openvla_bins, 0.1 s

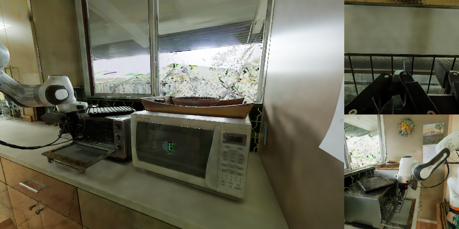R -532 138 779, 5 94 34, -93 -8 35, 41. Camera 422, 0 -98 -18

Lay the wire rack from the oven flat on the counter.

128 128 128 128 128 128 116
